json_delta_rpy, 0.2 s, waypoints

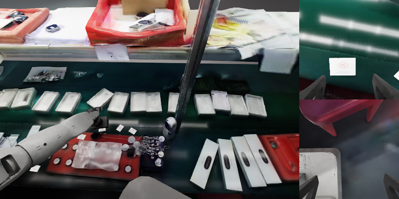R 207 -328 -149, 29 1 -96, -1 -100 -1, 89. L 401 566 48, 20 13 -97, 57 -82 0, 64. Base. Head 26 52. Camera 126 78 912, 55 28 -78, 44 -90 -1

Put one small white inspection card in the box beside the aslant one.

{"right": {"position": {"x": -0.2, "y": 0.0, "z": -0.2}, "rotation": {"roll": 0.1, "pitch": 0.0, "yaw": 0.0}}, "left": {"position": {"x": -0.7, "y": 3.7, "z": -2.2}, "rotation": {"roll": -0.1, "pitch": -0.1, "yaw": 0.0}}, "head": {"pan": 0.0, "tilt": 0.1}}
